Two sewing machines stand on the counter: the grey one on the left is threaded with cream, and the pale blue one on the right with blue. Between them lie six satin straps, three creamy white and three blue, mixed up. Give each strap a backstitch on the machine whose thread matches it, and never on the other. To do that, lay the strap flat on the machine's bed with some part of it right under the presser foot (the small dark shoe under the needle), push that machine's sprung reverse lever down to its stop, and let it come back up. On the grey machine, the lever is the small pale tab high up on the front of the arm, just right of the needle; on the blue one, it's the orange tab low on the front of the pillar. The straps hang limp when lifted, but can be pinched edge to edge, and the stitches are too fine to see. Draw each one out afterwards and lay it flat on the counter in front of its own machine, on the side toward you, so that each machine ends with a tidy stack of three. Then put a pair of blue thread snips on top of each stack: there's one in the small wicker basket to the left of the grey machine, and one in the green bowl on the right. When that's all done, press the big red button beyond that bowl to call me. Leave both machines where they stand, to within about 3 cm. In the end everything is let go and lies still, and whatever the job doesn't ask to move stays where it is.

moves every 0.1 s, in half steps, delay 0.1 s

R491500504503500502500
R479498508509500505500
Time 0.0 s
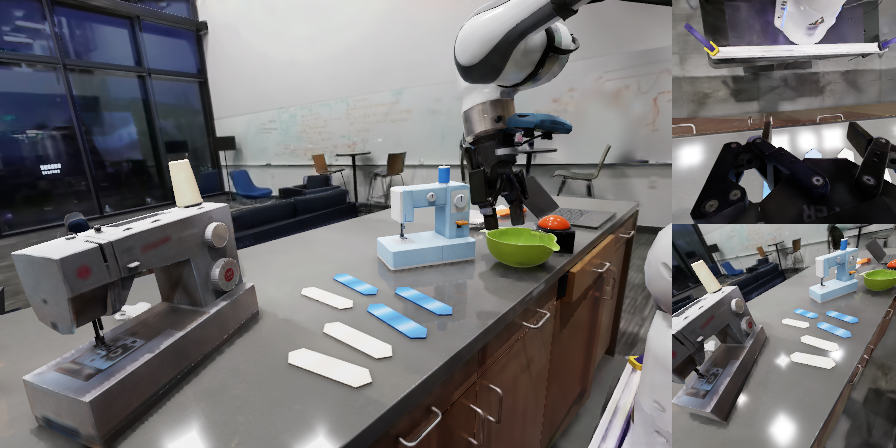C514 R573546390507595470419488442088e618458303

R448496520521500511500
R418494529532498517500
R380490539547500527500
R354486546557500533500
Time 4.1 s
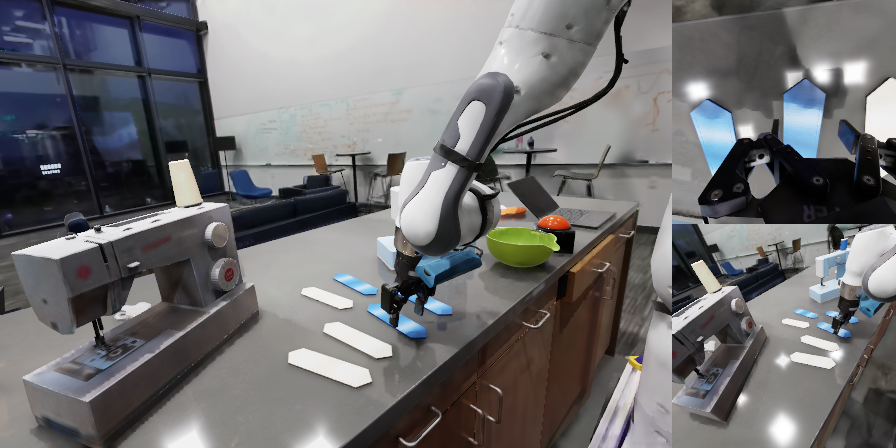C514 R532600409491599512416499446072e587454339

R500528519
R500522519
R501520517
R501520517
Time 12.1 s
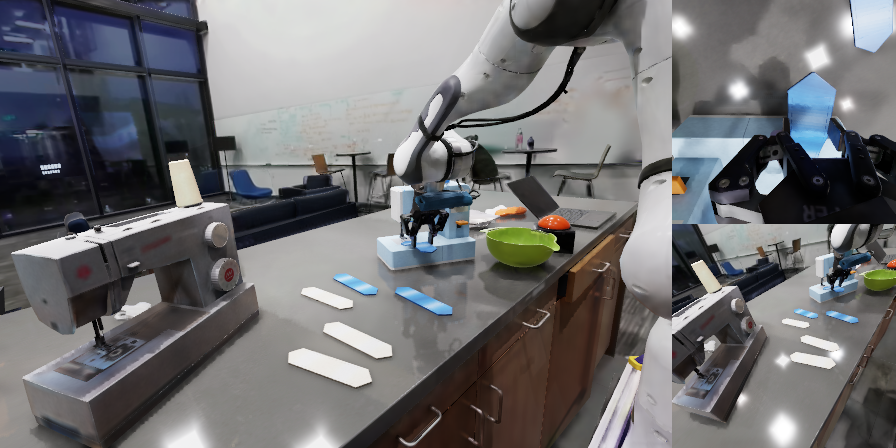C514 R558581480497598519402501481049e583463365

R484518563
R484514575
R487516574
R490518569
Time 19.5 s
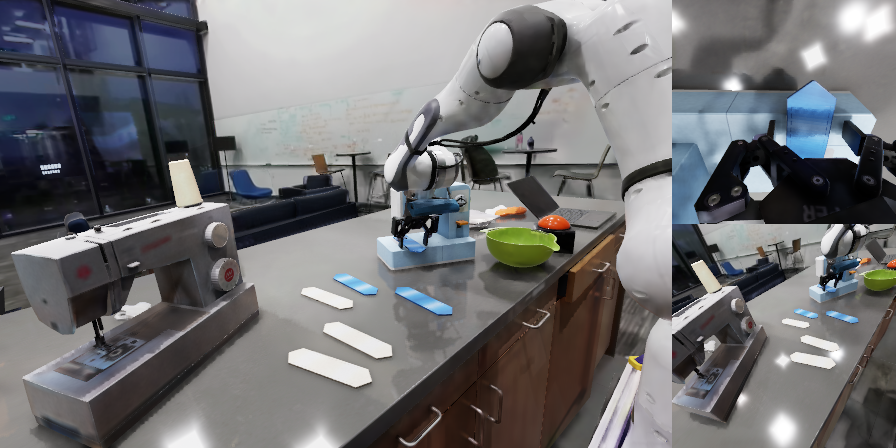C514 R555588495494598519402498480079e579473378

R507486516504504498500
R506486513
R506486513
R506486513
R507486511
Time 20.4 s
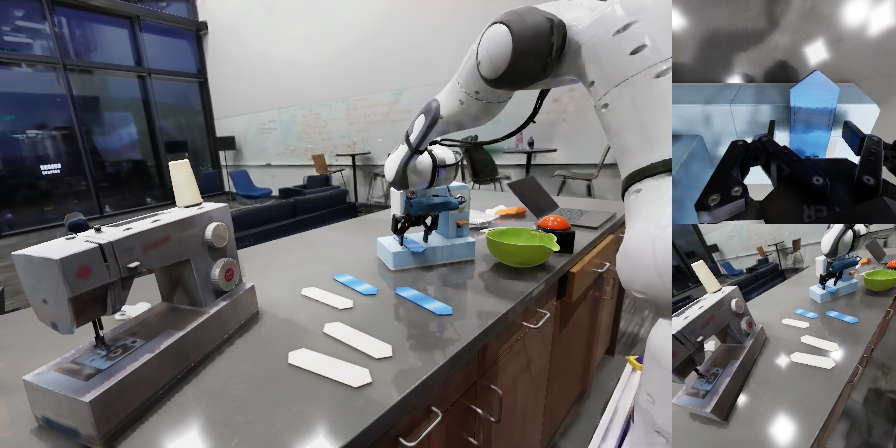C514 R556586497495598521402499482079e579474378

hold
R500500496
R500500496
R500500496
R500500496
R500500496
R500500496
R499500497
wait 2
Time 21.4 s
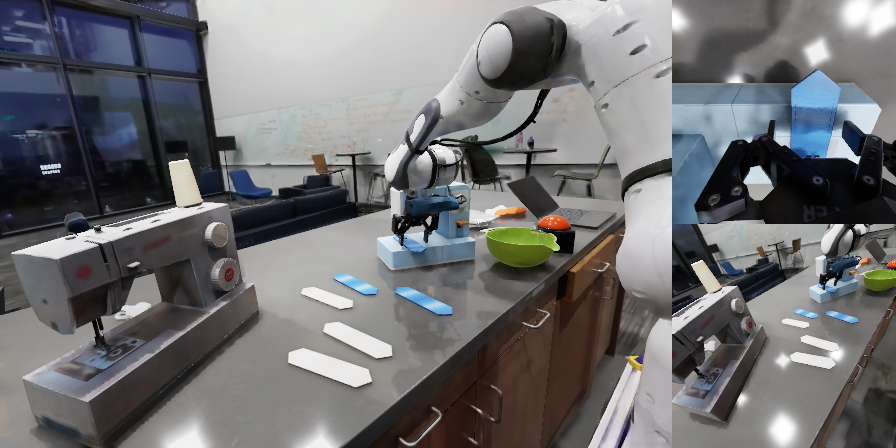C514 R556586497496598521402499482079e579474378

hold
R498502499500500500460
R498506499500500500460
R498504499500500500460
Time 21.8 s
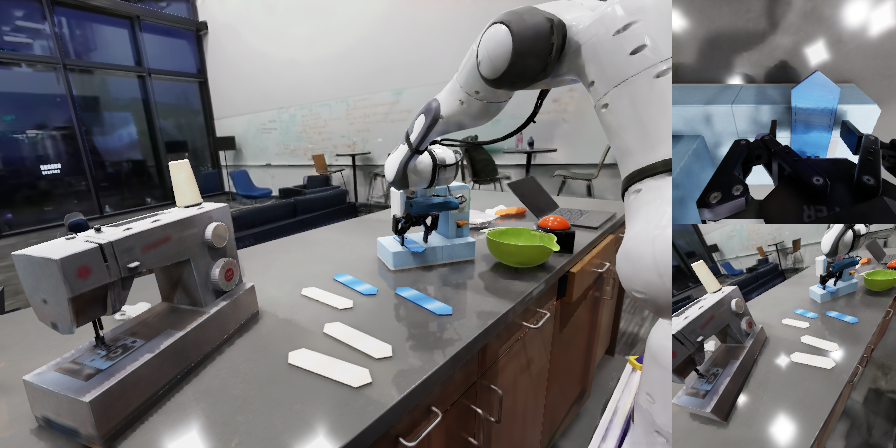C514 R556586497496598520402499482071e579474378

R498504499500500500460
R500496493500500500460
R501492484500500500460
R505486461500500500460
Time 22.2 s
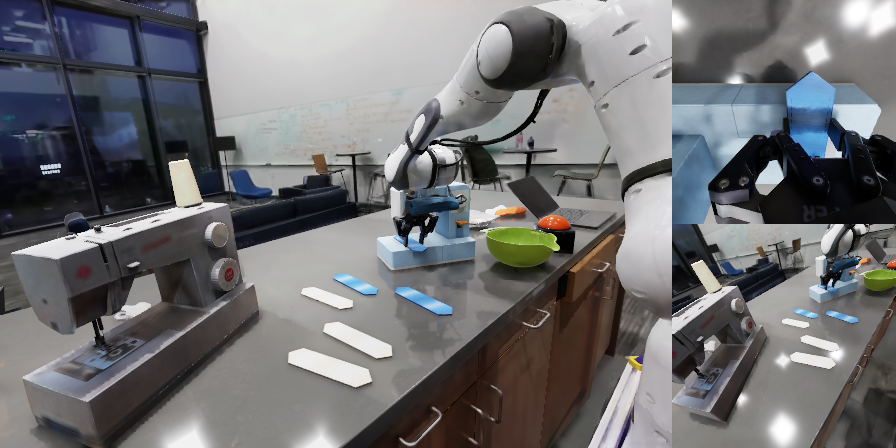C514 R556586497496598520402500482050e580473378

R510480438498500499460
R517474400
R522466373
R532456357
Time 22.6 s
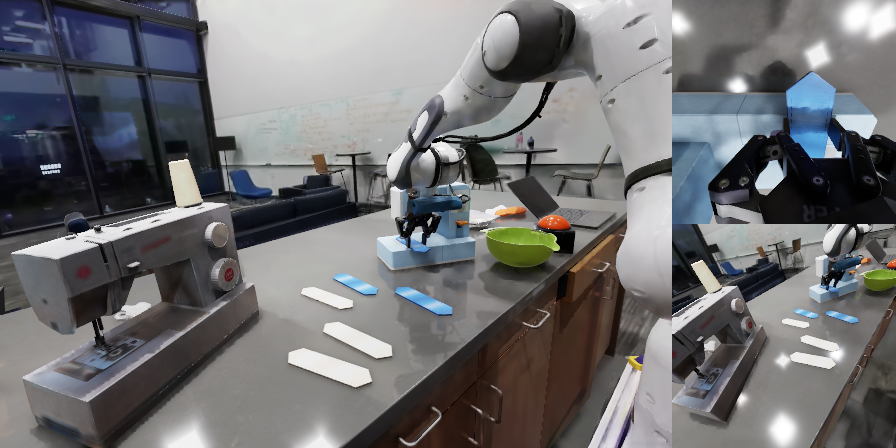C514 R557585492497598519402500482050e581470374

R544446353
R549444363505502503490
R551446376507502504490
R540472400508502503490
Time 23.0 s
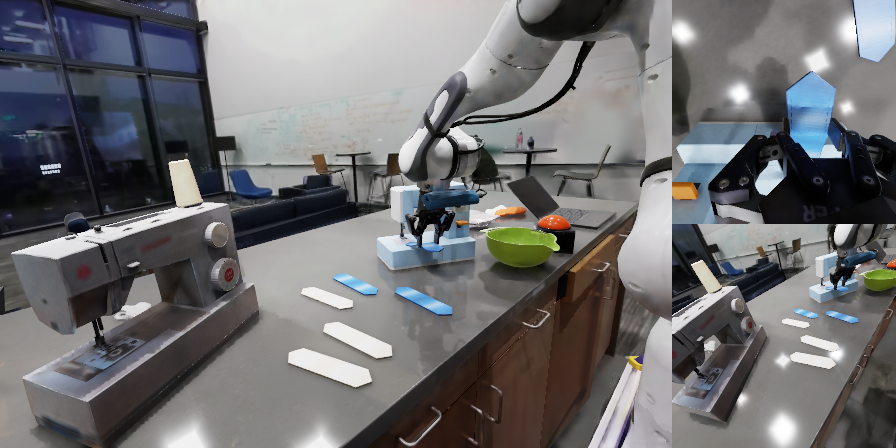C514 R563579475497599517402500482050e586461361

R528498421508500503490
R516538437506500501490
R511568448505500503490
R508586453506500501490
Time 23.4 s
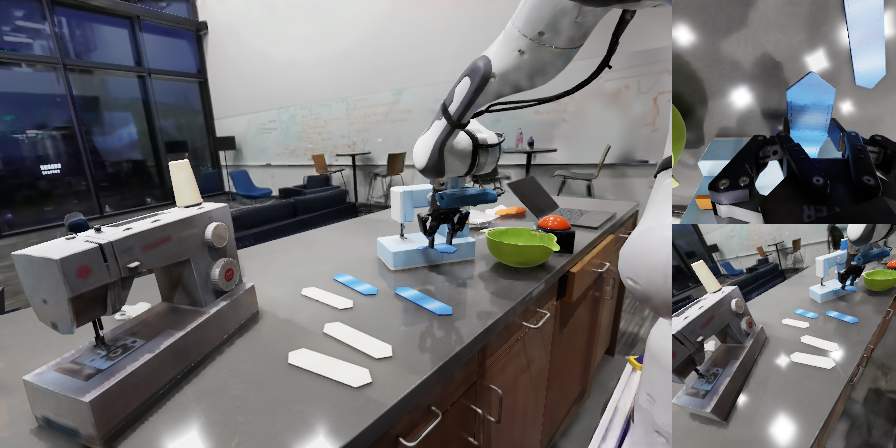C514 R567578464497598518402500482050e590457352

R506592457506500501490
R503590469505500503490
R499588478505500503490
R496576491505500503490
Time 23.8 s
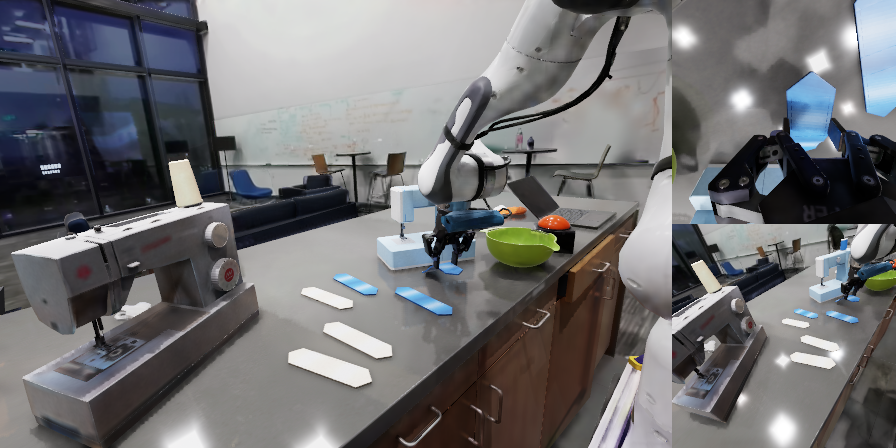C514 R569591458498598518402501482050e588458355

R495566497505500503490
R494550501507500504490
R496540502507500504490
R496524502507500504490
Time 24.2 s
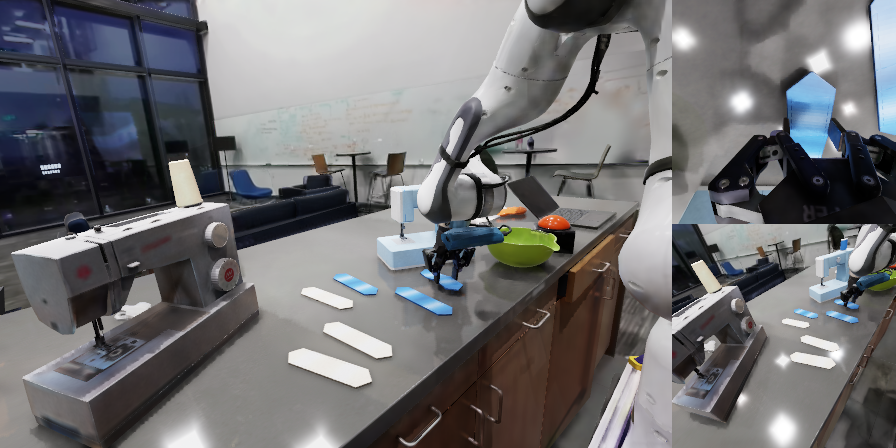C514 R569600457498598518402501483050e586461360

R499512502505498503490
R499504502505498503490
R501500503505498503490
R501500503505500503490
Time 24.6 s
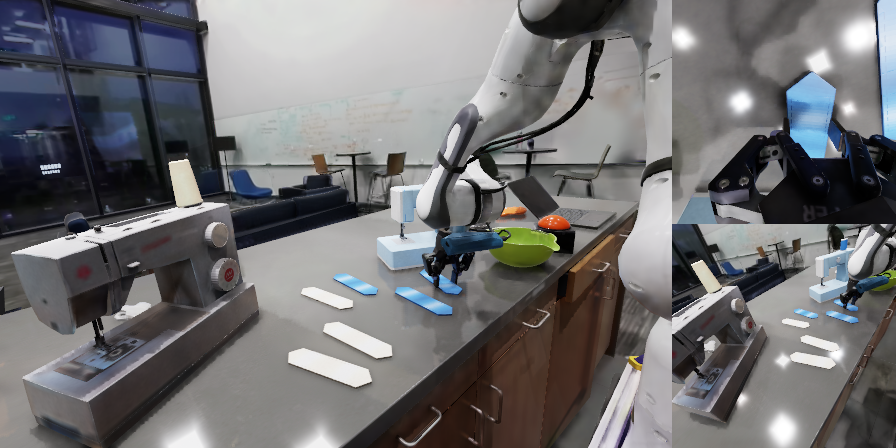C514 R568603457498598518402501482050e585462362

R501500503505500503522
R500500500505500503522
R501500498503500502522
R500498496502500501515
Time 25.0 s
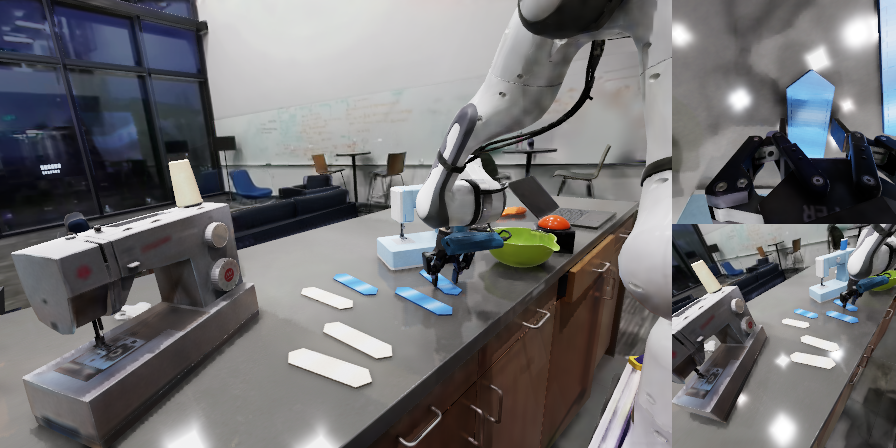C514 R568602458496598520402500482062e585462362

R499488494500498500505
R498476496500494500500
R496446495500488500500
R495416492497482501500
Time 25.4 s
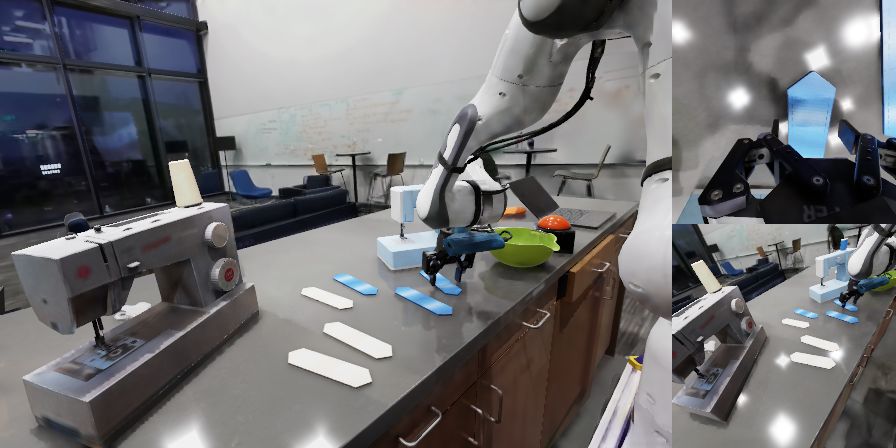C514 R568602458496598520402500481072e586461361

R488406474496476500500
R482406456494472499500
R467436428494468499500
R455468402492466497500
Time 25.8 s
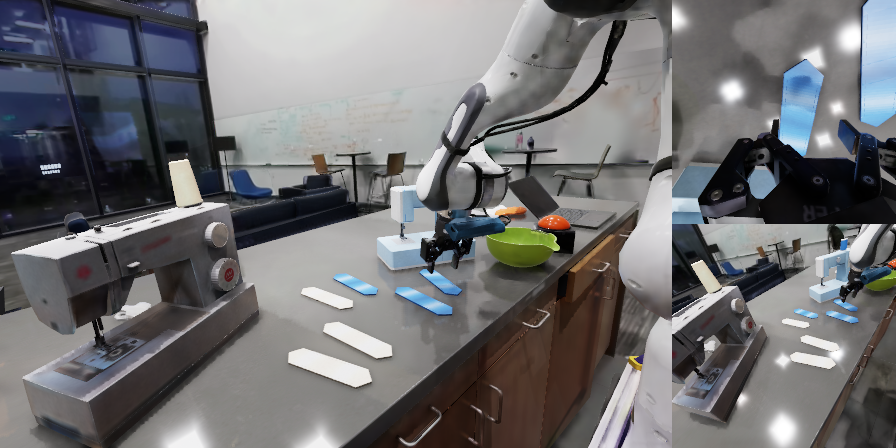C514 R566591457493598520405499470072e588458354

R444500378491466495500
R438520368491466495500
R448524383493470496500
R462524406498474496500
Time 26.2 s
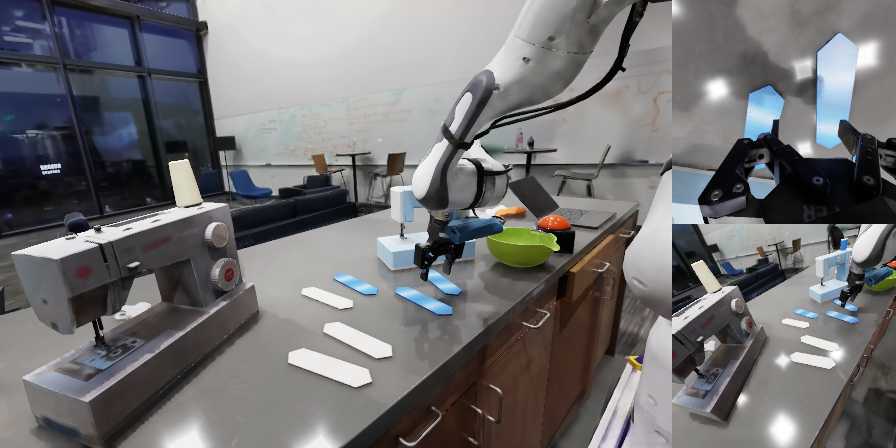C514 R556592442490598515411498455072e589455347

R482530442501484498500
R494540468501492498500
R501540484
R500540496
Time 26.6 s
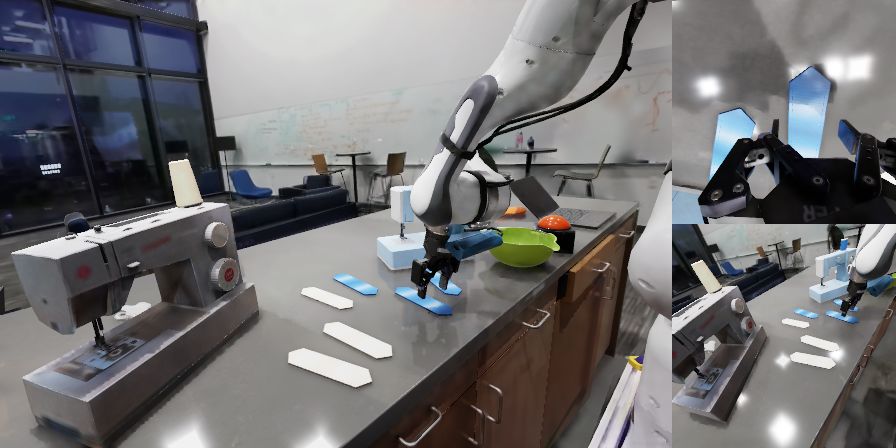C514 R553597433490599514415499447072e588455345

R497538501
R496534502
R493524503
R493514503
